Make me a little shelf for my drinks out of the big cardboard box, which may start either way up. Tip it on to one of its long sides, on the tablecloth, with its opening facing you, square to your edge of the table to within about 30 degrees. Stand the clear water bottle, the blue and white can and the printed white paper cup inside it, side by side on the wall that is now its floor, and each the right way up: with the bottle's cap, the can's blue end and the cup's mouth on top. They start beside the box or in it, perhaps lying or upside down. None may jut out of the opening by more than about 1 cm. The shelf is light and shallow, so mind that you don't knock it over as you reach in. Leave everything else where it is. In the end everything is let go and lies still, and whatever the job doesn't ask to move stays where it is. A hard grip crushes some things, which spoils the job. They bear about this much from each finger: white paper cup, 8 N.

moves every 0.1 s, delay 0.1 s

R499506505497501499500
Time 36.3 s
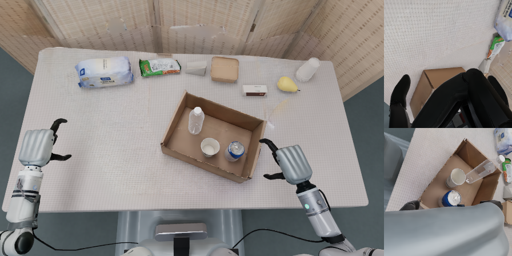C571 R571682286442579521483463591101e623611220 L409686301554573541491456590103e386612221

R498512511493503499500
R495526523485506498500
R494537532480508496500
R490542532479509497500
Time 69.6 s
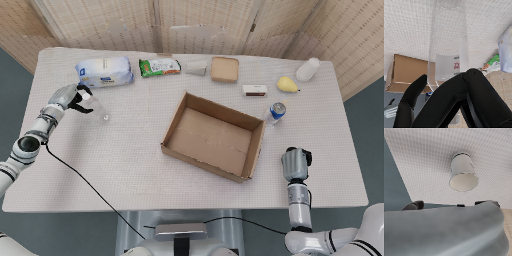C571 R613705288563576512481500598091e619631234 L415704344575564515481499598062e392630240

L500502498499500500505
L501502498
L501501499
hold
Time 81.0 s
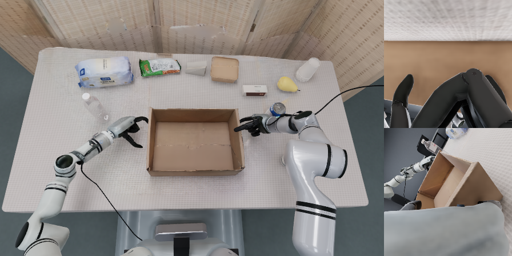C571 R559717326404528496522582552095e575615272 L465728319590534474525505597095e412669230

R496498501 L505500497
R496499501 L505500497
R496499501 L505500497
R496499501 L504500498
R496499501 L504500498
R496499501 L504500497
R497499500 L504500497
R497499500 L504500497
R497499500 L504500497
R497499500 L504500497
R497499500 L505500497
R497499500 L504500497
R497499500 L504500497
R496493505501499501500 L504494503500500499500
R494488511503499501500 L504488509
R493474522506500502500 L503471523500499500500
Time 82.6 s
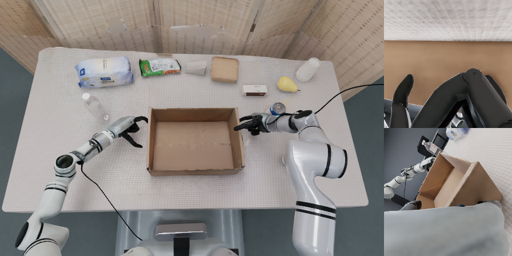C571 R558716328404528496522582553096e575615272 L465727320591534475524506597095e411668231

R492463529507501502500 L502458533501498500500
R490455535510500502500 L501450538502498500500
R489454533511499502500 L500450537501497500500
R489455530511501503500 L500448535502497501500
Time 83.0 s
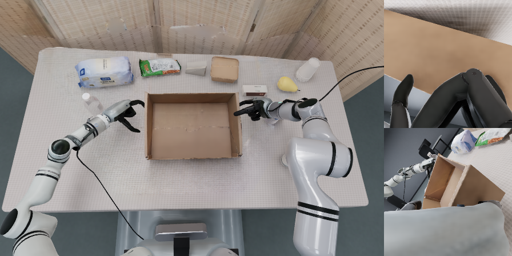C571 R556701340404526500521575562096e574609272 L463712333592533480519507598095e406659239

R488455529512501503500 L499448533502497501500
R488464522512501502500 L499457526502497501500
R488471517511501502500 L500464521501497500500
R490482510507501503500 L502477512501498500500
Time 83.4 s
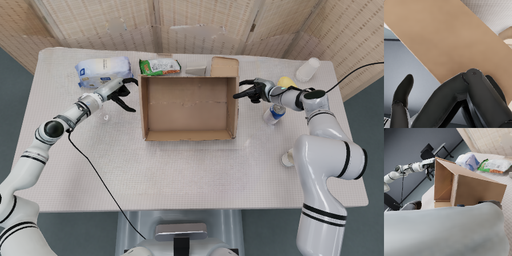C571 R552686350403523505520564574096e574602270 L460694346593534487512506599095e402646247

R492488507505500502500 L503483508
R495496502 L505492502
R497499500 L507494500
R497500498 L507496499
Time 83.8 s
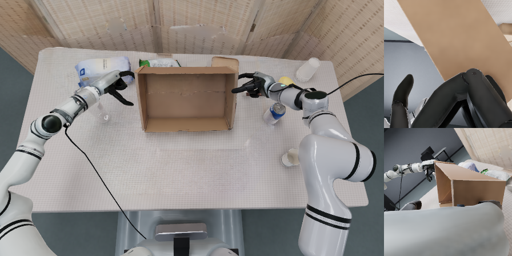C571 R550682353403521508519560578096e575599269 L458690349593535489509505599095e402642249

R496500498 L507496499
R497500498 L507496499
R497500498 L507496499
R496500498 L507496499
R496500499 L507496499
R497500499 L507496499
R497500498 L507496499
R496500498 L507496499
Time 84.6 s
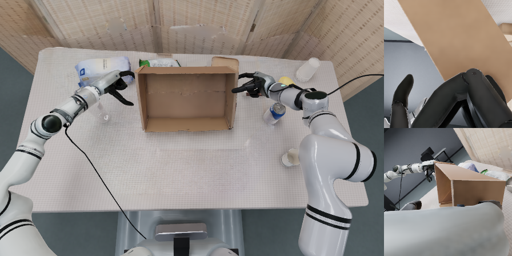C571 R550681353403521508520560578096e575599269 L459690349593535489509505599095e402642249

R496500498 L506496499
R496501497 L506496499
R496500493502499501500 L506496495502500498500
R496500488504499501500 L506496491504500498500
R497499484507501502500 L506497481509501499500
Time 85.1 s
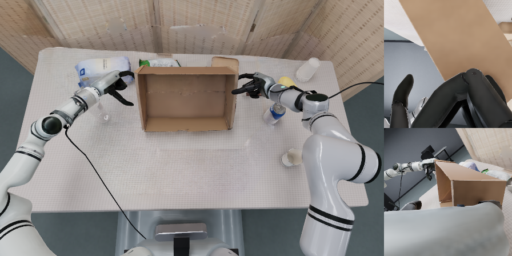C571 R550682351403522508519557580096e578598268 L459690348593535491509504600096e401643247

R496499485506501502500 L506497485507501499500
R495498485505502505500 L506498481508501498500
R496498485505501502500 L506498486506501499500
R496499478508502504500e505496495 L506500480508501498500
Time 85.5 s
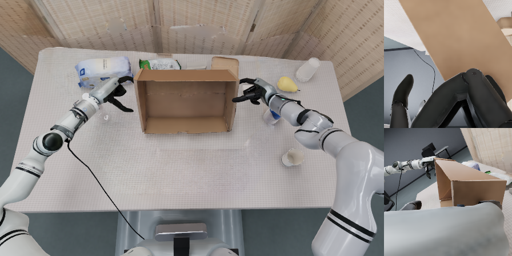C571 R551682345403522508518549585096e589597263 L459690342593536495509492599096e398649238

R496502470513501503500 L505502473513502499500
R497503467515502503500 L507503468514501497500
R497505466515501502500 L507505467514501496500
R498509465515500501500 L507507467514502496500
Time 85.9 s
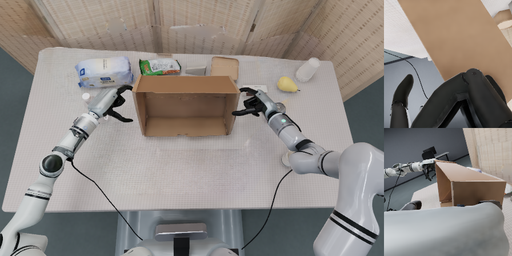C571 R550683334402517514519533593097e591599262 L458691333592539502510474596096e405665223

R497510465515499501500 L507508467513502495500
R497512466514499501500 L506509469513501496500
R495512467514498501500 L505511471514501497500e527512475
R495511473511498501500 L504509478511501497500e508503484
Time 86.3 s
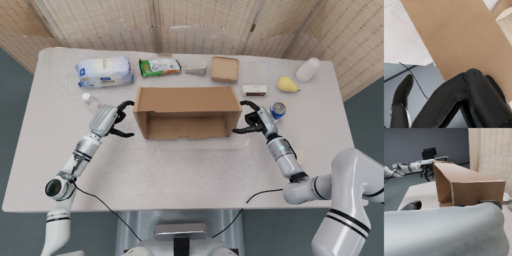C571 R551687322403514518520512597097e597614262 L460695321592538509511454588096e423679209

R494509478508498501500 L504507483506501496500
R494507486505498500500 L504504489504501498500
R495506490 L504503493
R494504493 L503503496
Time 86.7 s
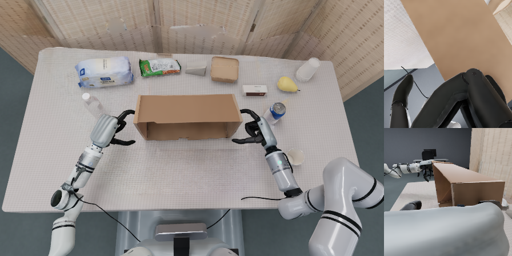C571 R552689316403511520521501598097e600626260 L460697316593535513510445583096e425680205

R494503494499497500500 L503503498e494498500
R496503494499497500500 L500503498e490496501
R499503494499497500500 L497502498
R504503494 L493502499
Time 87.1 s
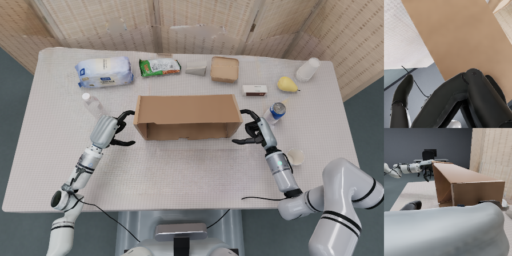C571 R552689316403510520520500598097e600626260 L460697315593534512510444583096e423679205

R508504495 L489503500
R515505496 L482503501e483492504
R519506496 L478502501e480490504
R513506497 L485502500
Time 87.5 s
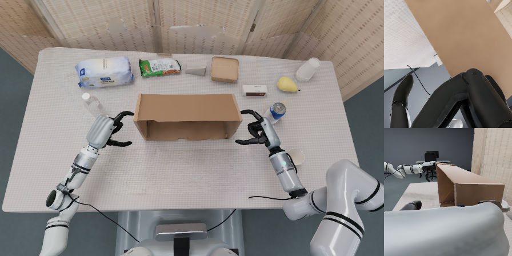C571 R555689315402509518518500598097e602626259 L456697315593535511511444582096e420677205

R505506497 L493502501
R501506496e505500496 L497502501
R501505496 L497502501
R501505496 L497502501
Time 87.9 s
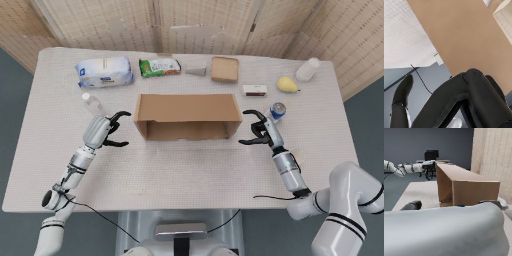C571 R557689315402510518518500598097e603625258 L454697315593535511511445583096e417676206

R501505497 L497502501
R500504497 L497502501
R500502498 L498501501
hold
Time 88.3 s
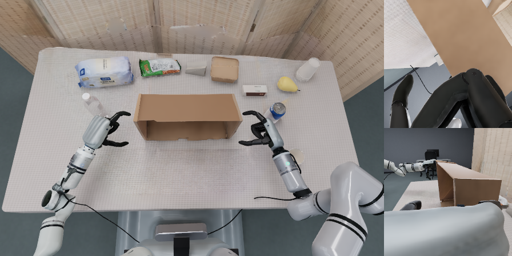C571 R557690315402510518518501598097e604625257 L454698315593535511511445583096e417676206

hold
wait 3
R508500501
R515500502500502500500
R537508509499507497500
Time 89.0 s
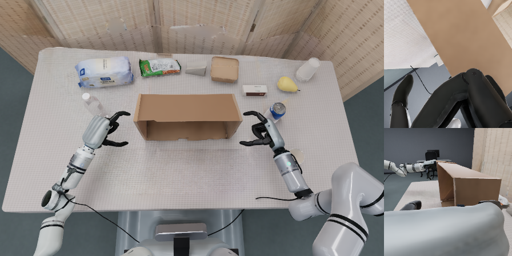C571 R559690315402510518518502598097e604625257 L454698315593535511510445583096e417676206

R552516514497511495500
R565522518496515493500
R564524518497515493500
R565525519497516493500
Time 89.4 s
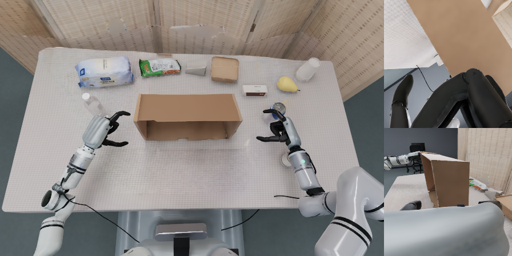C571 R580696321407518532534503594097e607626254 L454698315593535511510445583096e417676206

R564525519497516493500
R563525520497515493500e503517492
R562526520497515493500e501521493
R547523520497513494500
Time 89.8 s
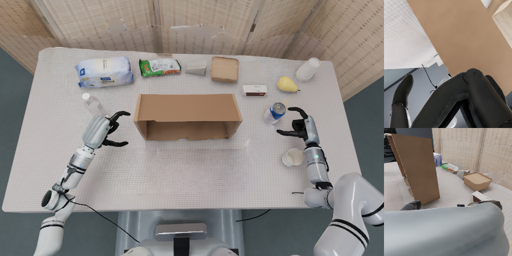C571 R606706330419529551553502585097e608632252 L454698315593535511510445583096e417676206

R531520519498510496500
R507514517499505498500
R493510515
R488505512
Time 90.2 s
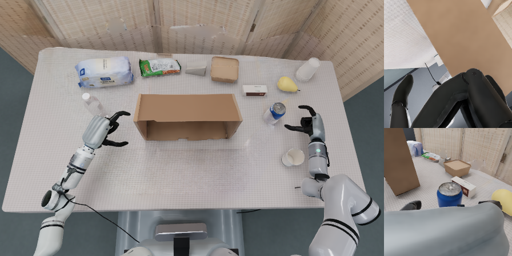C571 R615714337427535559563500578097e605639252 L454698315593535511510445583096e417676206

R492503507
R497501503
R498500502
hold
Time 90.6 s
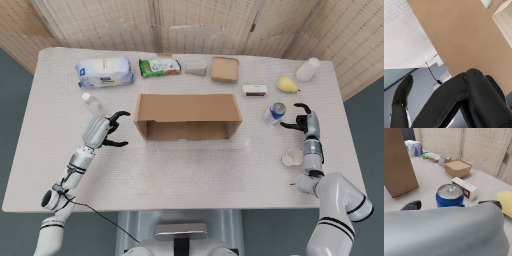C571 R613715339427535559563500578097e603640254 L454698315593535511510445583096e417676206

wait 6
R495502504
R490504508
R483506513
R480508516
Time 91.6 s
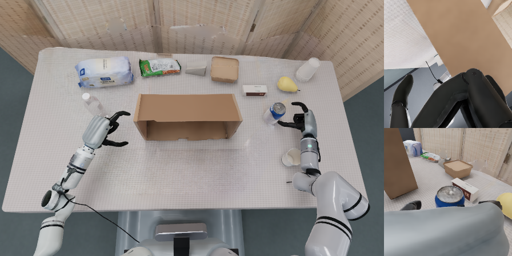C571 R610716342427535559563500578097e601641255 L454698315593535511510445583096e417676206

R483506513
R490504508
R498502503
R499501501
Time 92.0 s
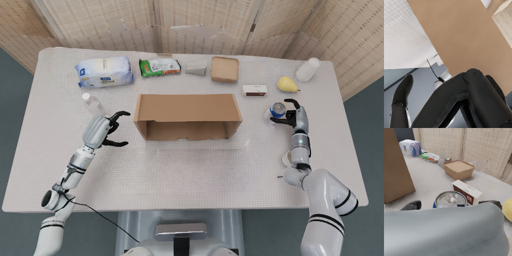C571 R604718346427535559563500578097e598644257 L454698315593535511510445583096e417676206

hold
hold
hold
R500500500501500500460
R500500500501500500460
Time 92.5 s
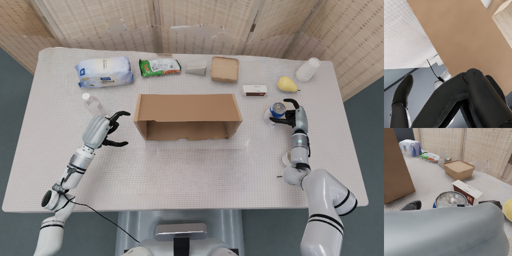C571 R604718346427534559563500578089e597644257 L454698315593535511510445583096e417676206

R500500499500500500460
R500501499500500500479
R500501500500500500479
R500501500500500500479
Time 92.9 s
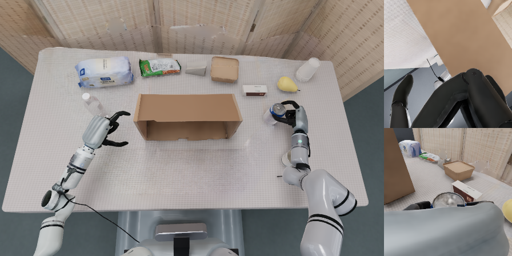C571 R604718346427534559563500578063e598644257 L454698315593535511510445583096e417676206

R500496499
R499491499
R498480500
R498468501
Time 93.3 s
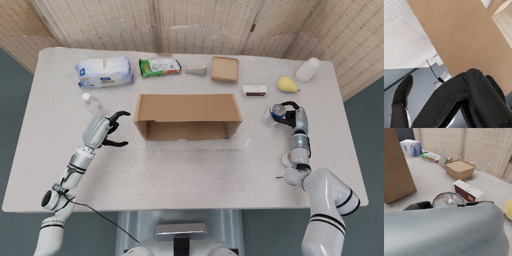C571 R603717345427535558563501578063e598641257 L454698315593535511510445583096e417676206

R486470489501499499490
R472480476499498498490
R458492464497497498490
R455493460498497498490
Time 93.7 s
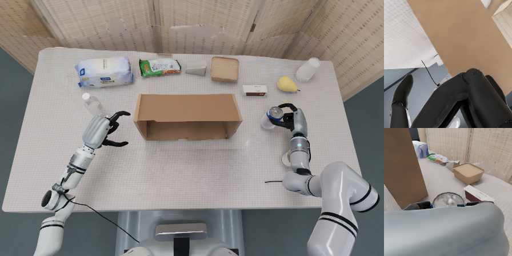C571 R595710337426539555560502580063e601631259 L454698315593535511510445583096e417676206

R453495458497496499490
R453497459496495499490e500501499
R453498462495494501490e500503500
R451498463494494504490
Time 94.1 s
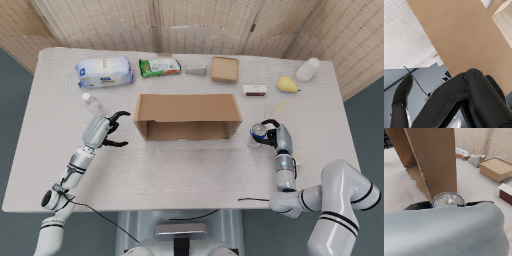C571 R576711318424545547555507583063e600630260 L454698315593535511510445583096e417676206

R448499466493493505490
R446498470493493507490
R444498479494493508490
R443498485495493508490
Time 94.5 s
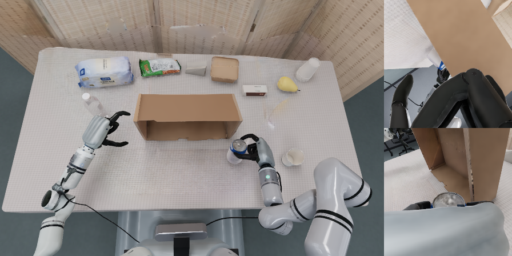C571 R555712303416543533545521587063e597632262 L454698315593535511510445583096e417676206

R447497499499493506490e485512507
R452497509502494505490e484513507
R460496519505497503490
R466498522507498500490
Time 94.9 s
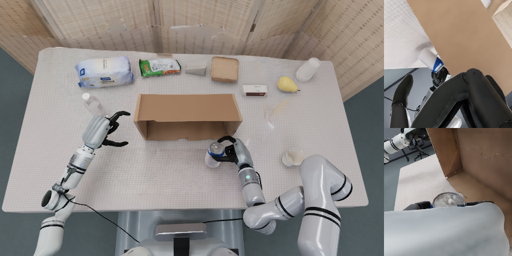C571 R535711302410537524535526590063e590636265 L454698315593535511510445583096e417676206

R478497520506500499490
R488497514504501499490
R496497508
R498497504
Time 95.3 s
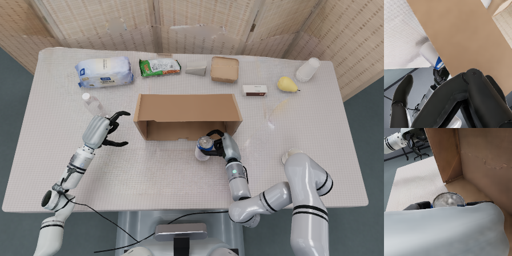C571 R526712307410537525534521592063e583640267 L454698315593535511510445583096e417676206

R500497503
R500497503
R501498503
R501498503
R500498502
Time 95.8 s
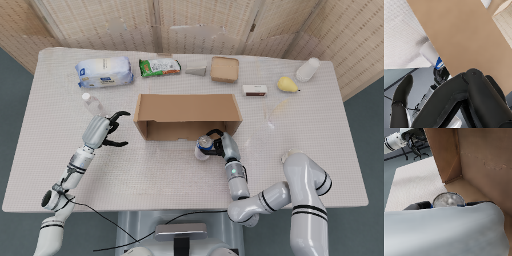C571 R526711308411537525534520592063e582640267 L454698315593535511510445583096e417676206

R499498501
hold
hold
hold
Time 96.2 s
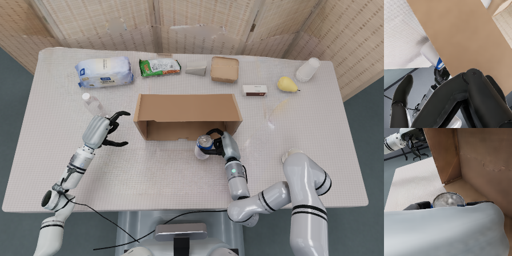C571 R526711308411537526535520592063e582641267 L454698315593535511510445583096e417676206

hold
R497500504501501500490
R493500508503501500490
R485501517505503499490
R479502524507505497490
R475503528508506497490
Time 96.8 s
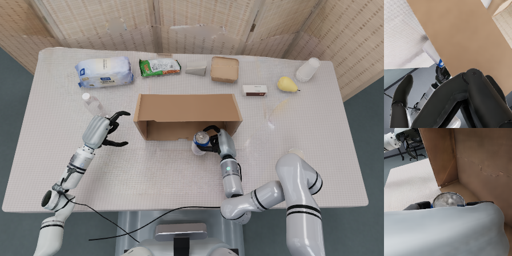C571 R521711313412536530537514592063e577644267 L454698315593535511510445583096e417676206

R476504529508506497490
R478506528508506497490
R479508526507505498490
R487511518503503499490
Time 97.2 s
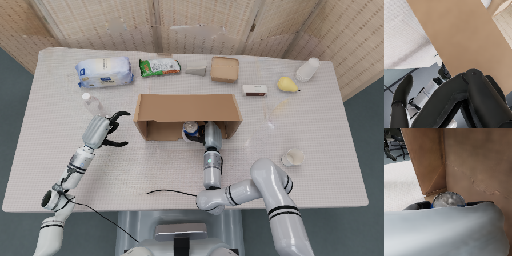C571 R511713324416534542545502589063e563651266 L454698315593535511510445583096e417676206

R495512511
R501509506
R500506502
R501503501
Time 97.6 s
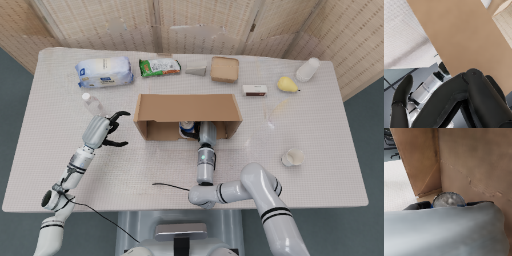C571 R508716328417534544547500588063e558655264 L454698315593535511510445583096e417676206

R500502500
hold
hold
hold
R501501500500500500525 L500500500500500500495
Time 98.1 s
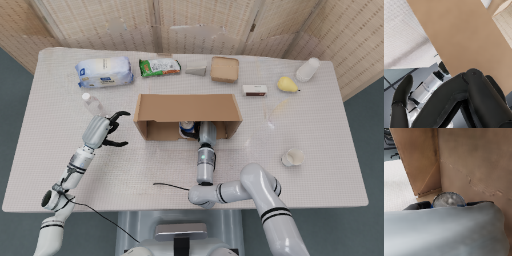C571 R508717328417534544547500588063e558655264 L454698315593535511510445583096e417676206

R501501500500500500525 L500500500500500500495
R501501500500500500515
R501502499500500499505
hold
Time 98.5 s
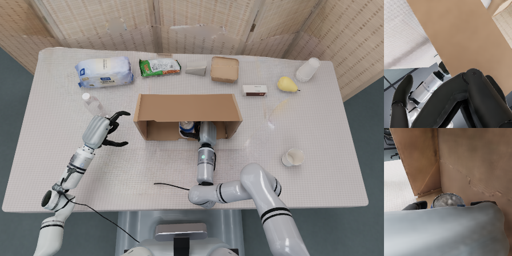C571 R508716328417534544547500588076e558655264 L454698315593535511510445583096e417676206

hold
hold
R509496495 L494499500502500501500
R517493490 L489498501503500503500
R526489484499501501500 L486499504511498513500
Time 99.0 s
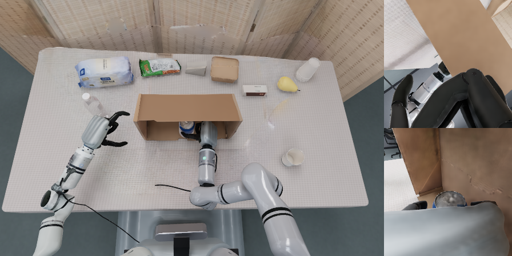C571 R511716327417534544546500589076e560654264 L452697315593536512511444582096e417676206

R529487479498500502500 L486500507519496521500
R528489467493494502500 L488501508521496525500e501501504
R525492458488488501500 L487501508521497526500e497499505
R527495459491482493500 L487500507520498527500
